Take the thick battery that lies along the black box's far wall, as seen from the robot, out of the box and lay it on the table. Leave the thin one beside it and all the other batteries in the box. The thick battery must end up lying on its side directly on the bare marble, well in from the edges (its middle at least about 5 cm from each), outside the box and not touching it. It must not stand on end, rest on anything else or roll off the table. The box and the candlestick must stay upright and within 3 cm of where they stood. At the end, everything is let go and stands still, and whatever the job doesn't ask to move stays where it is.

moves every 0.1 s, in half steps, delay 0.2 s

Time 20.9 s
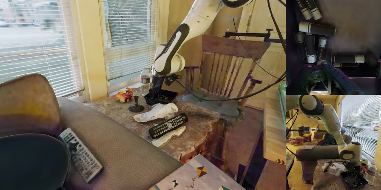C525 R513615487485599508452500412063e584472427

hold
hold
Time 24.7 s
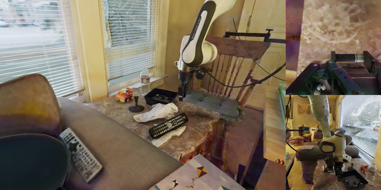C525 R556602462500600502451502413050e594441420

R506540487
R499542492
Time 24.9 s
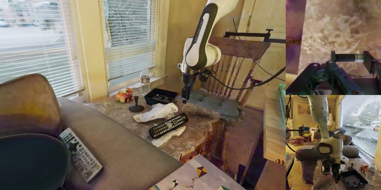C525 R559605460501600502452502413050e593442420

R497542495
R492530501
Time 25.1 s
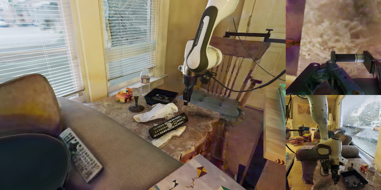C525 R561608459502600502452502412050e592443421

R486526504
R483522504496498505490
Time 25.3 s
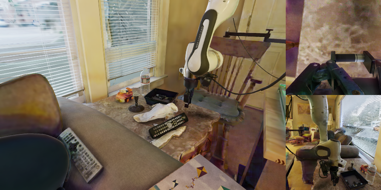C525 R562610458502600502452503412050e592445422

R482522503496498505490
R482524503496498505490
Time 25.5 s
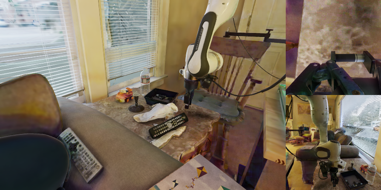C525 R562612458502600502452503412050e591447422

R482522503
R482522503
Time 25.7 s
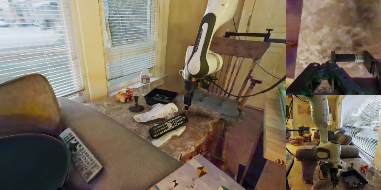C525 R562613458502600502452502412050e591448423

R483520504
R483516504
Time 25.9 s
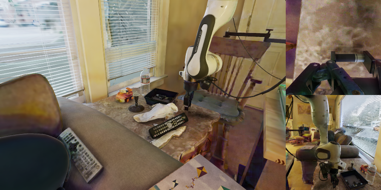C525 R562614458502600502452502412050e591449423

R485510502
R483506501
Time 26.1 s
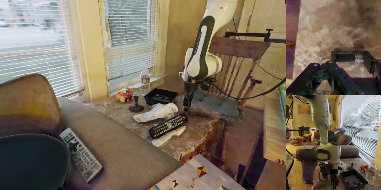C525 R562615458502600502452502412050e590450423

R483504501
R483504501
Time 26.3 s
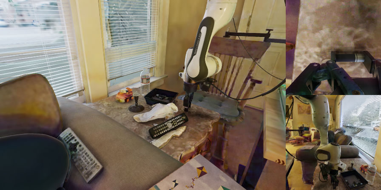C525 R562616459502600502452502412050e590450424

R483504501
R487504502
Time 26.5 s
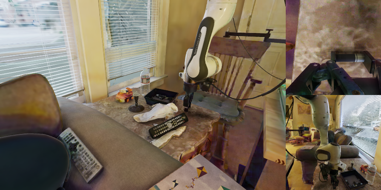C525 R561616458502600501452502412050e590450424

R492502503
R496502502
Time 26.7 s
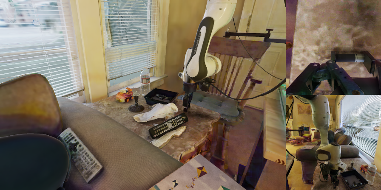C525 R560616459500600501452501412050e591451425

hold
hold
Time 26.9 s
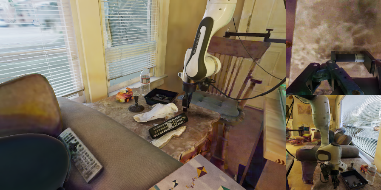C525 R560616459500600500453500412050e591451426

hold
hold
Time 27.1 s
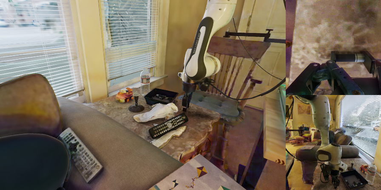C525 R559616459500600500453500412050e591451426

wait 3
R503500497498500499520
R503500497498500499520
R503500497498500499520
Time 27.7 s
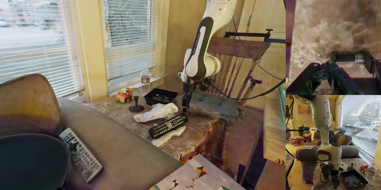C525 R559616459500600500453500412050e591451426

R501500498498500499514
R500498500500500500505
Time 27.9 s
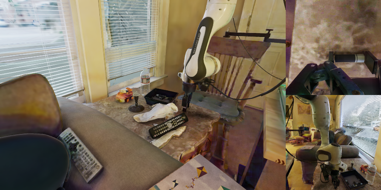C525 R560616459500600500453500412065e591451426

hold
hold
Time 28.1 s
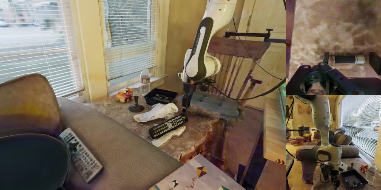C525 R560616459500600500453500412070e591451426

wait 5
R500468500
R500438500
R501390498
R508352494
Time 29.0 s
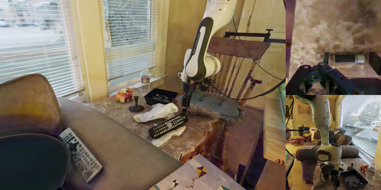C525 R559615459499600500453500412070e592450425

R514374491
R519410485
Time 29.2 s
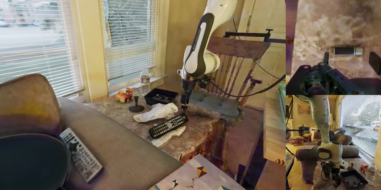C525 R557608461498600501453500412070e594444423

R523452483
R524482484
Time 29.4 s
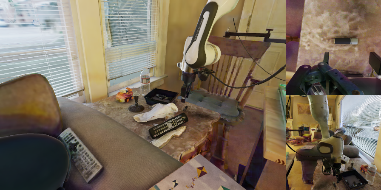C525 R556599461498600500453499412070e596438420

R523496489500502494500
R519498493
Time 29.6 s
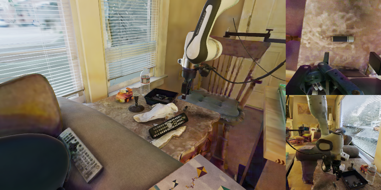C525 R557597460498600500453499412070e598435419

R511496496
R504494498
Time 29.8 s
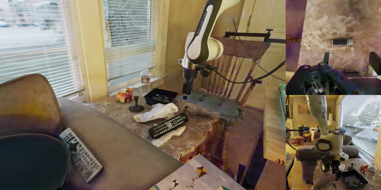C525 R559597459500600500454500411070e598435419

R500492497
R498494499
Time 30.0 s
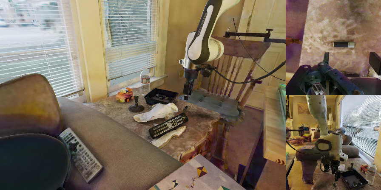C525 R560597459500600500453500412070e597435418

R500496500
hold
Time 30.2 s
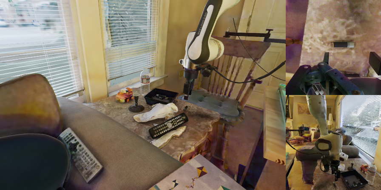C525 R559597459500600500453500412070e597435418

hold
hold
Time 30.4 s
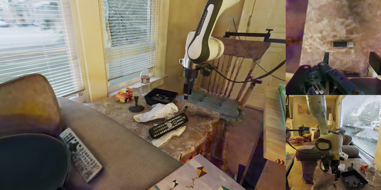C525 R559596459500600500452500412070e598434418

hold
hold
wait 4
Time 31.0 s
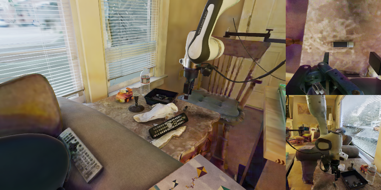C525 R560596459500600500453500412070e598434418

hold
hold
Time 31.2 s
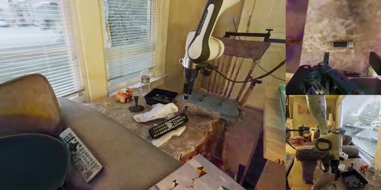C525 R560596459500600500453500412070e598434418

hold
hold
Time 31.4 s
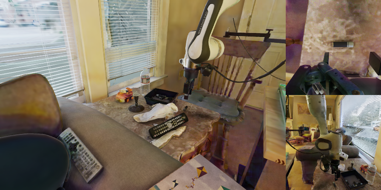C525 R560596459500600500453500412070e598434418

hold
hold
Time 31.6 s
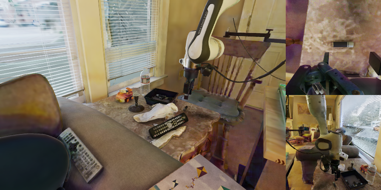C525 R560596459500600500453500412070e598434418

done
